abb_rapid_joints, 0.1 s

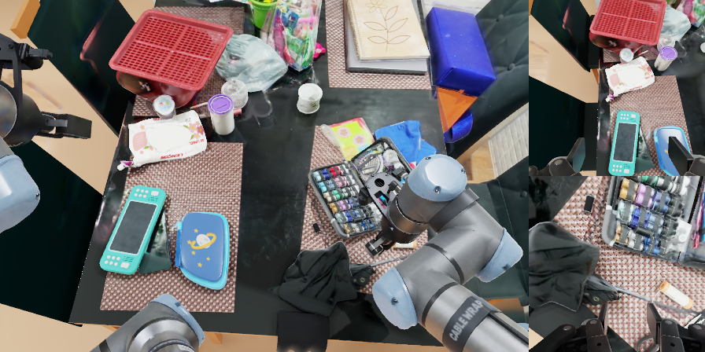R joints -52 -71 -139 -59 91 -1, 321 -222 104, -1 3 -100, 62 -78 -3, 45. L joints -45 -54 -110 -86 71 42, 372 368 409, 45 -1 -89, -1 -100 1, 88. Camera -1 12 978, 48 3 -88, 6 -100 0
T_ROB_R: MoveAbsJ [-52.2,-71.4,-138.6,-59.4,91.5,-1.0], vmax, fine, tool0;
T_ROB_R: g_MoveTo 44.8;
T_ROB_L: MoveAbsJ [-45.2,-53.7,-110.5,-86.5,71.0,41.9], vmax, fine, tool0;
T_ROB_L: g_MoveTo 87.6;

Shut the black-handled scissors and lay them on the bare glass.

T_ROB_R: MoveAbsJ [-59.9,-59.5,-144.6,-64.9,91.6,29.3], vmax, fine, tool0;
T_ROB_R: g_MoveTo 45.0;
